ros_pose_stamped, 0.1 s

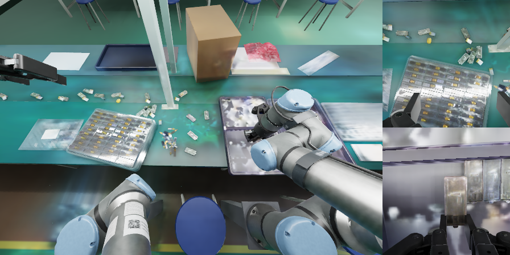R 357 -304 46, -1 0 -100, 0 -100 0, 23. L 374 374 408, 48 2 -88, 1 -100 -2, 88. Camera 125 0 640, 45 1 -89, 1 -100 0
right_pose: {position: {x: 0.3570, y: -0.3038, z: 0.0461}, orientation: {x: -1.000, y: 0.001, z: 0.003, w: 0.001}}
right_gripper: {position: 0.0225}
left_pose: {position: {x: 0.3737, y: 0.3741, z: 0.4082}, orientation: {x: -0.969, y: -0.004, z: -0.246, w: 0.010}}
left_gripper: {position: 0.0875}

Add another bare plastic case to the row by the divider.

right_pose: {position: {x: 0.3541, y: -0.3073, z: 0.0458}, orientation: {x: -1.000, y: -0.015, z: -0.002, w: 0.001}}
right_gripper: {position: 0.0080}
left_gripper: {position: 0.0876}
